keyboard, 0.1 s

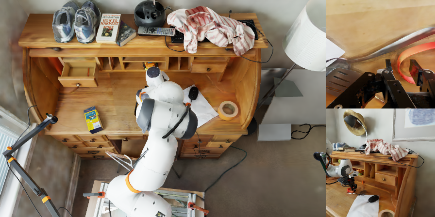R -44 1190 711, 0 98 21, -99 -2 11, 34. Camera 1218, 0 89 45, 100 0 0

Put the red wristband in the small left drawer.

> f1 x1
